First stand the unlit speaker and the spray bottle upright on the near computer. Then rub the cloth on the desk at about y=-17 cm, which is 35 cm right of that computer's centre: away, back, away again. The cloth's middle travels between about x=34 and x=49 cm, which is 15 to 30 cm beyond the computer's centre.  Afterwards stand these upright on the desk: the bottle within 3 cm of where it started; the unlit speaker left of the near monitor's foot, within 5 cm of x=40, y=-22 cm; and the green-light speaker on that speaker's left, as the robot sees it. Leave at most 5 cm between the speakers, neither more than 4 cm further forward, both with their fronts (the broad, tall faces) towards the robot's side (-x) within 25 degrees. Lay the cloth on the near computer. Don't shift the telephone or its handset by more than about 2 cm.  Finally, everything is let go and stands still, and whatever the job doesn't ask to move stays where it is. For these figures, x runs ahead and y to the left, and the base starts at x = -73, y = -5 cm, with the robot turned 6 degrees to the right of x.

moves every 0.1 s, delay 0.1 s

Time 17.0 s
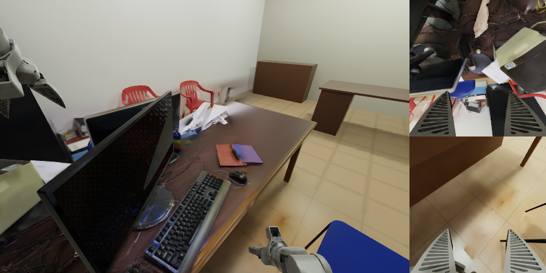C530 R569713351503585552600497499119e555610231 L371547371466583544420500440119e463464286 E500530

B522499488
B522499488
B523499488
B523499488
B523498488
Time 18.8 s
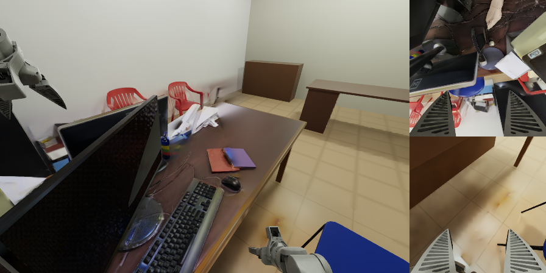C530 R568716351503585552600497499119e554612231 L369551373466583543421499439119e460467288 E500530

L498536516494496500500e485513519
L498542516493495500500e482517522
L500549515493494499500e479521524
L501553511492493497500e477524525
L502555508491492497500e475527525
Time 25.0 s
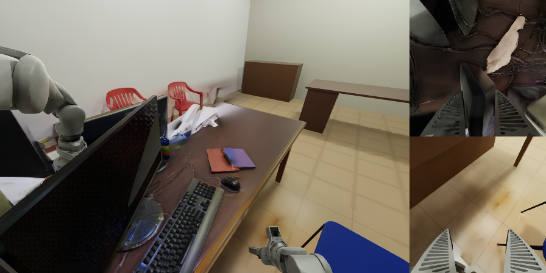C530 R568716351503585552600497499119e554612231 L367635368474596492447479418066e431519318 E500530

L498491502
L498495502
L498496502
L498497502
L499497502
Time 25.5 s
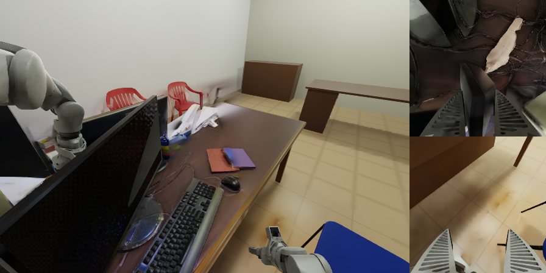C530 R568716351503585552600497499119e554612231 L367633368474596492447479418066e431517318 E500530

L499497501
L499498501
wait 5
L500498500500501500500e499500500
L501493498499504500500e503494499
L502486495499507501500e509484498
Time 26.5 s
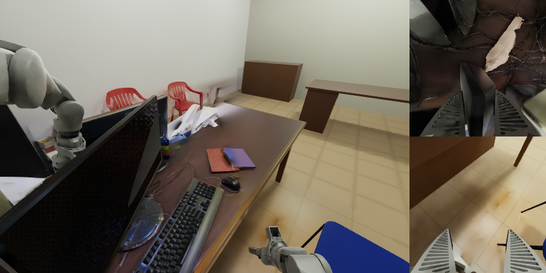C530 R568716351503585552600497499119e554612231 L367631368473596493446479419066e432515317 E500530

L504477491499509501500e516473497
L505468486498511501500e521464494
L506460478497512501500e525458490
L505453468497511501500e529454486
L506448457497509500500e532452481
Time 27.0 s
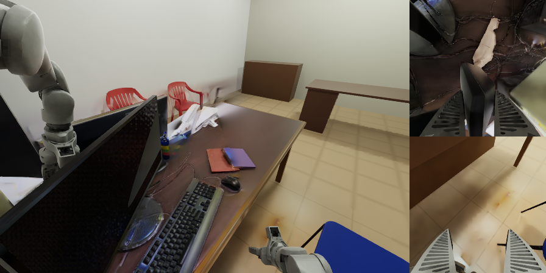C530 R568716351503585552600497499119e554612231 L366620361469595493435474429066e439504315 E500530

L507445448497507499500e532453477
L510445440497504497500e531456473
L513447435498501496500e530460471
L517453435498499496500e528465470
L520460440499498496500e525470471
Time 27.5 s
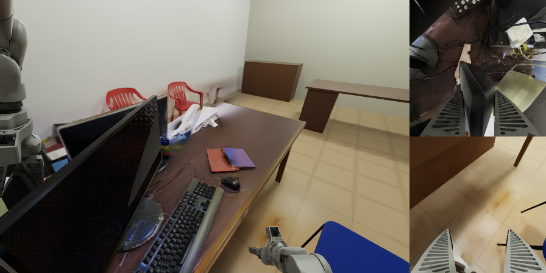C530 R568716351503585552600497499119e554612231 L369592329471595490427471438066e454482303 E500530

L520468449500497495500e521477474
L517477461501497496500e515484480
L512487476501498497500e509490487
L507495490e504495494
L503499498
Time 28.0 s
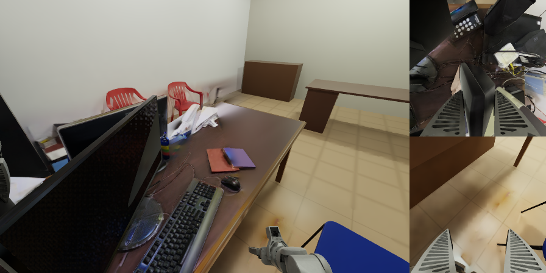C530 R568716351503585552600497499119e554612231 L375581309477597489428475435066e463472293 E500530

L502500499
L502500499
L502500499
L502500499
L502500499
hold
L494498497500499501500e499500500
L477491490501499503500e495498499
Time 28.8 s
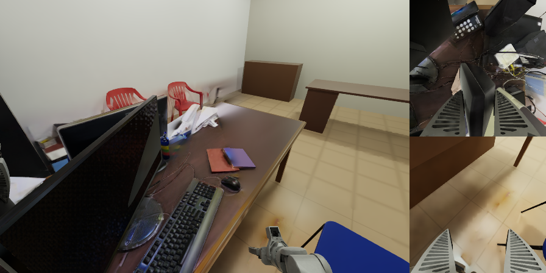C530 R568716351503585552600497499119e554612231 L375580309477597489428475435066e462472293 E500530

L455483478503498506500e489494496
L440476466505498508500e484490493
L434471451505498509500e480488489
L436470438504499508500e476486487
L445473425503500506500e474486484
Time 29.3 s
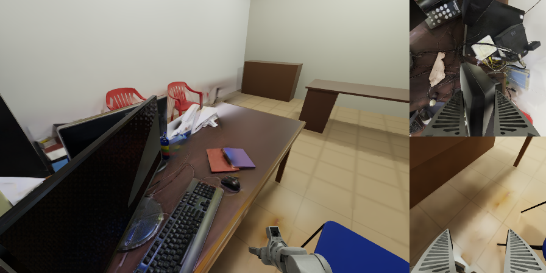C530 R568716351503585552600497499119e554612231 L349568290465593493434470431066e455468290 E500530

L461480417502501502500e473485481
L480489413501502499500e473486478
L500498415502503495500e475487477
L519507422502504492500e477488476
L533513433502504490500e480490477
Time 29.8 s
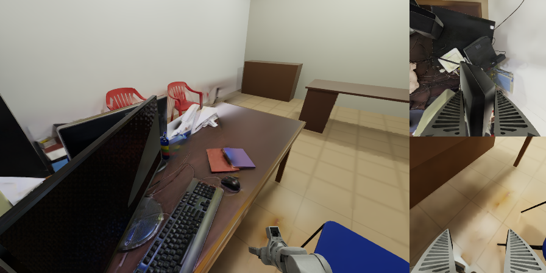C530 R568716351503585552600497499119e554612231 L337560245465594495433471432066e442461280 E500530

L541516446503504489500e483492479
L541516460504503490500e486494482
L535513474504503492500e490496486
L522508487502502495500e494498492
L508504497e498499497
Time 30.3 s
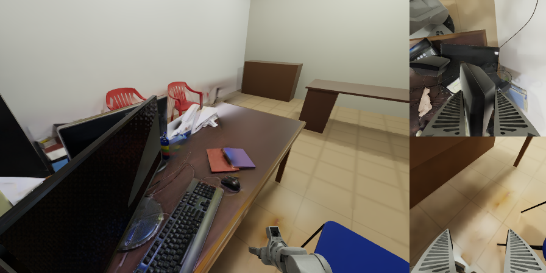C530 R568716351503585552600497499119e554612231 L355566221481598500426486434066e435458271 E500530

hold
hold
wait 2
L496500496500501500500e497499496
L487499484498504502500e490498488
L474499468497507504500e482496478
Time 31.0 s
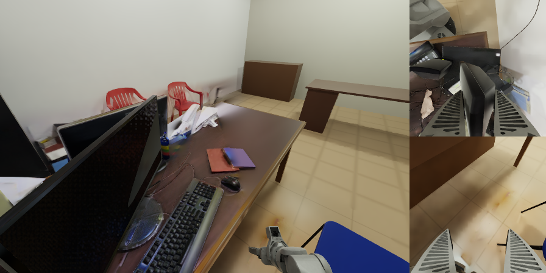C530 R568716351503585552600497499119e554612231 L356567221482598500425487435066e435457270 E500530

L463501455495511506500e473497468
L458506447495514507500e466499459
L457514446495517506500e462504453
L459524448495519505500e458510448
L465534456497522504500e457516446
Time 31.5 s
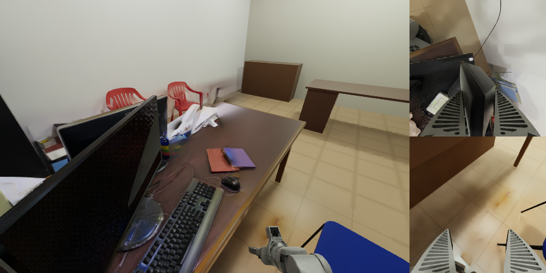C530 R568716351503585552600497499119e554612231 L337569194472596495414472458066e419458252 E500530

L476543468500524501500e458523446
L486551483502525499500e460529450
L497556496504524497500e464533456
L507556508506523496500e469535463
L514552515507521495500e474534470
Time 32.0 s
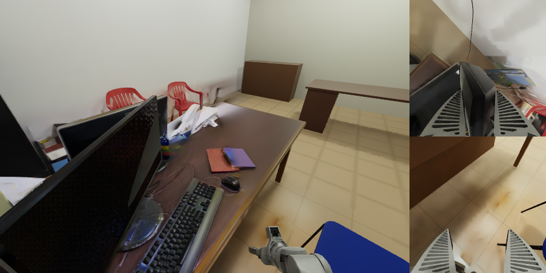C530 R568716351503585552600497499119e554612231 L329589181471596505404472493066e401468230 E500530

L518544519507518495500e479530477
L517532518506513495500e485524484
L510519513504507497500e491515491
L502508506502503499500e496507495
hold
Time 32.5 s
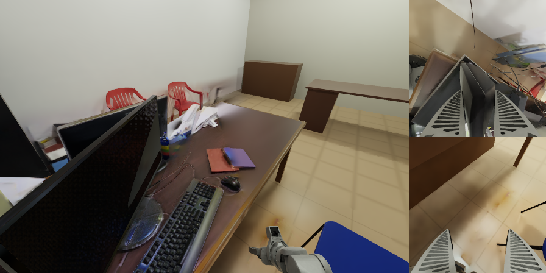C530 R568716351503585552600497499119e554612231 L337608188483596521404479517066e392481220 E500530

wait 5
L500500499
L500501499
L501503500
L501503500
L500503500
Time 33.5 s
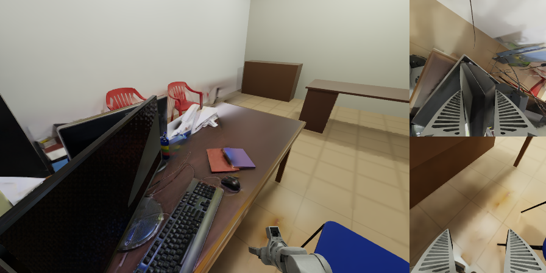C530 R568716351503585552600497499119e554612231 L337608188483596521404479518066e392482219 E500530

L500503499
L500503499
L500503498
L500504498
L500504498
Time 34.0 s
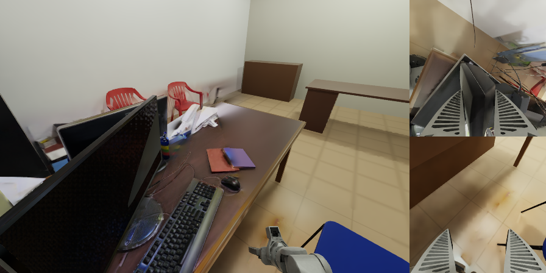C530 R568716351503585552600497499119e554612231 L338610188483596522404479518066e392482219 E500530

L500502499
L500501499500499501540
L500501498500500501540
L500500497500500500529
L499500499500500500509
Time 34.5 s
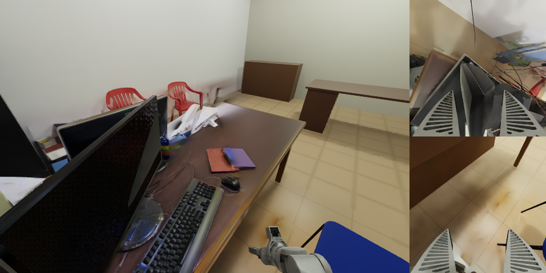C530 R568716351503585552600497499119e554612231 L338610188483596522404479518102e391483219 E500530

hold
hold
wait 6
L500494503499499499500e503493507
L504480515496496497500e511477524
L514465531493494493500e522460547
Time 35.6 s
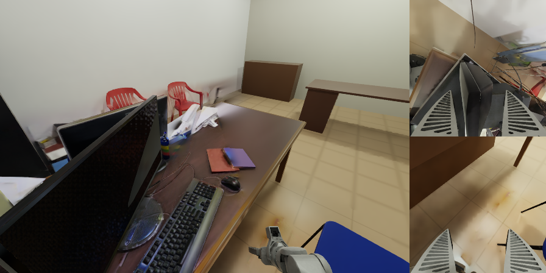C530 R568716351503585552600497499119e554612231 L338610188483596521404479518107e392482219 E500530

L532457544490493488500e532455567
L550461551487495484500e538461578
L559471545487496484500e537474574
L545482527490497489500e527487552
L521492508495499495500e512496523
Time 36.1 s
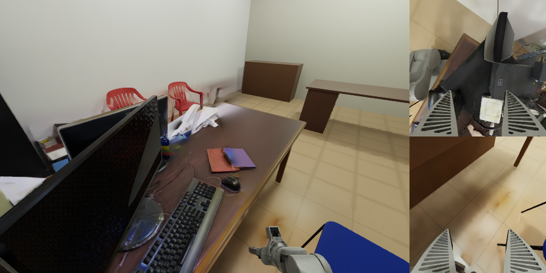C530 R568716351503585552600497499119e554612231 L358594215505600505401505511107e407464250 E500530

L505497500
hold
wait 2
L497499503e501500503
L486498511499499502500e501501510
L474497523497499504500e503503519
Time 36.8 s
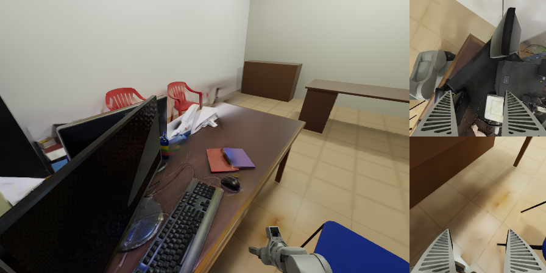C530 R568716351503585552600497499119e554612231 L359593217508600502401507510107e410464257 E500530

L465496536496499505500e505505528
L460496549496499506500e506508534
L463499562497499505500e508511538
L472504573498498504500e509514541
L485511583499497502500e511516542
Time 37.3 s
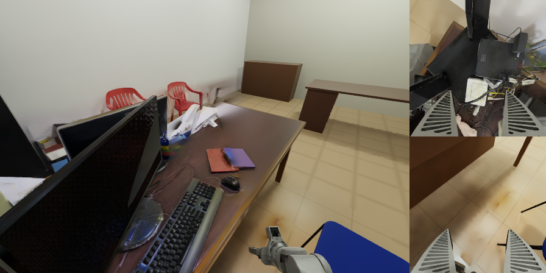C530 R568716351503585552600497499119e554612231 L342593244499600499400499508107e413468271 E500530

L500518588499497499500e513519542
L516524588500497496500e513521540
L531529583501496494500e513522537
L542532575501496492500e513521532
L547530564500496491500e512520527
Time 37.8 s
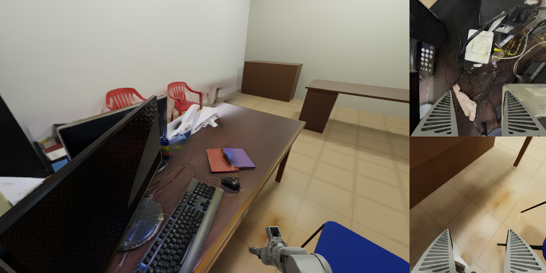C530 R568716351503585552600497499119e554612231 L350604291505600502400505503107e419476290 E500530

L546526551500496491500e510517522
L539520536500497493500e508513516
L524512519499499496500e505508510
L509505507e502504504
L502501502
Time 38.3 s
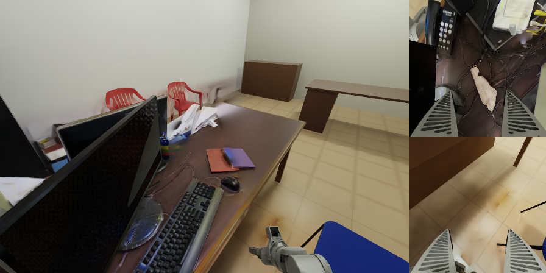C530 R568716351503585552600497499119e554612231 L368614311517599503401517499107e424483299 E500530

hold
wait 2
L495503508501498501500e498504502
L482510528503496504500e496513508
L466520550505493509500e494525516
L458528566507491511500e493536521
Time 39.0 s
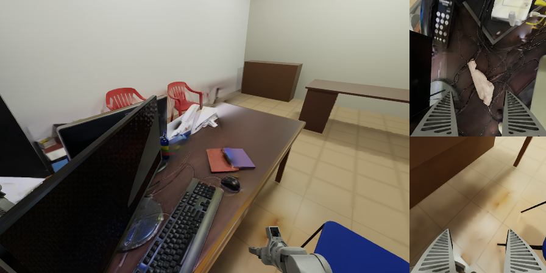C530 R568716351503585552600497499119e554612231 L366616317515599505401515497107e423485301 E500530

L458532572507489511500e492544522
L464534568507488509500e492546520
L473532558507488507500e492544515
L482527542505490504500e494536511
L489518523502494502500e495524506
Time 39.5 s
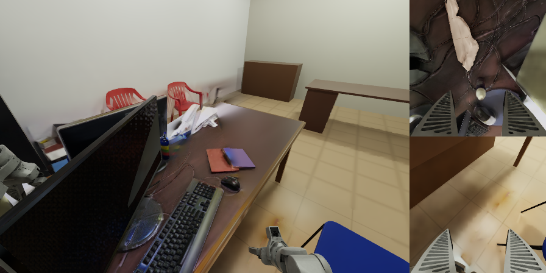C530 R568716351503585552600497499119e554612231 L349631357496597522403501477107e420505310 E500530

L494509506e497511502
L497503499
L498501499
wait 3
L499506501500499500495
L498512503500500500495
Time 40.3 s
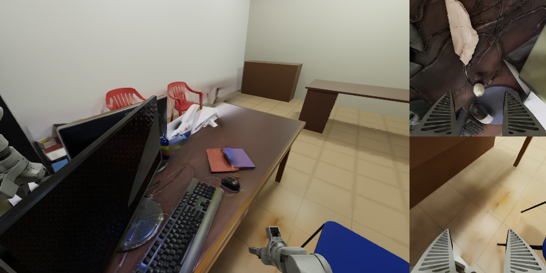C530 R568716351503585552600497499119e554612231 L347635361493597523404500473107e419511312 E500530

L498515502500500500490
L498516502500500500490
L498510502500500500490
L497510502500500501490
L498513502500500500490
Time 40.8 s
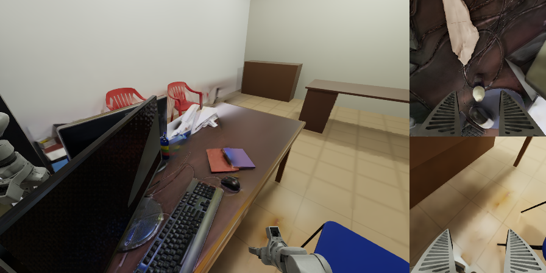C530 R568716351503585552600497499119e554612231 L346640362494597523404500473090e418516312 E500530

L498515503500500500490
L498516502500500500491
L499511500500500500495
L498510501
L498512504
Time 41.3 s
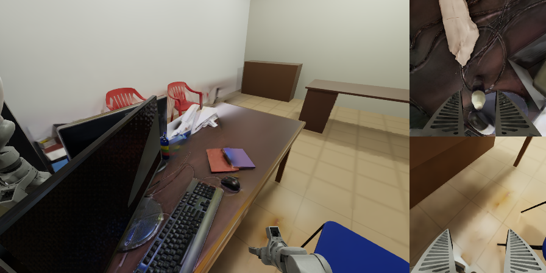C530 R568716351503585552600497499119e554612231 L346647363494597523404500473072e417522313 E500530

L497514502
L497514500
L498511500
L498510500
L498510501
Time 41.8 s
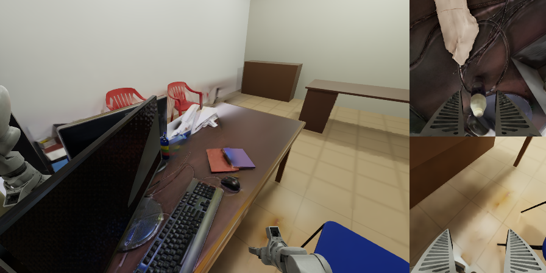C530 R568716351503585552600497499119e554612231 L345652365493597524404500473072e416528313 E500530

L499510501
L499509500
L499508500
L498507500
L498506500
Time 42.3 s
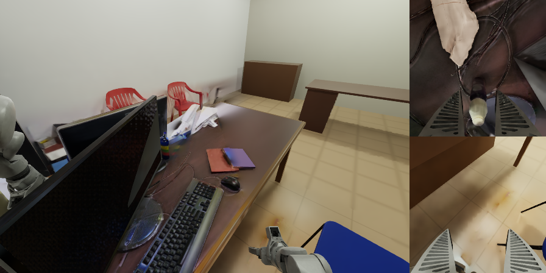C530 R568716351503585552600497499119e554612231 L345656365493597524404500473072e415533313 E500530

L499506500
L500505501
L500503500
L500502500500500500495
L501501500500500500495
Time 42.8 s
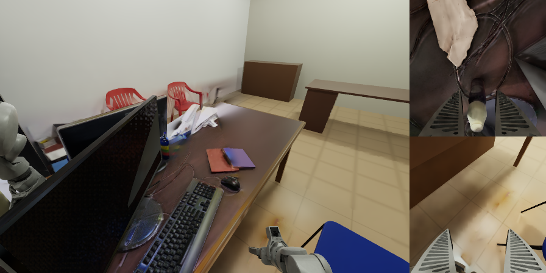C530 R568716351503585552600497499119e554612231 L344658366493597523404500473071e415536312 E500530

L500500500500500500490
L500500501500500500490
L500499502500500500490
L501500500500500500490
L501500500500500500490
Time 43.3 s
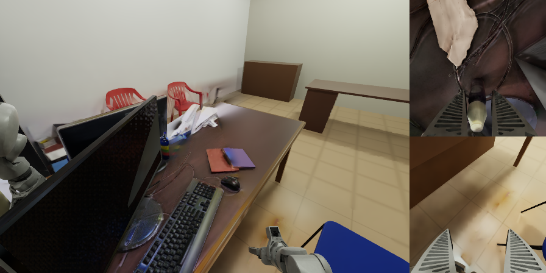C530 R568716351503585552600497499119e554612231 L344659365493597523404500472052e415536312 E500530

L500499501500500500490
L499499501500500500490
L500501499500500500490
L501501499500500500490
L500500500500500500495
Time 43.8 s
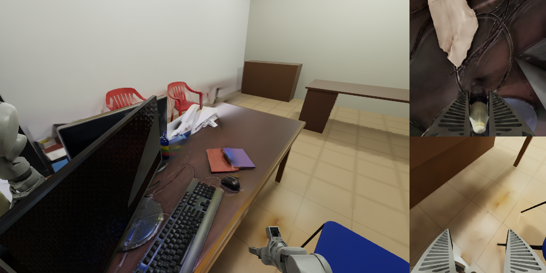C530 R568716351503585552600497499119e554612231 L344658366493597523404500472041e415536312 E500530

L500500500500500500495
L500494500500500500495
L500488500500500500505
L499487501
L500493501
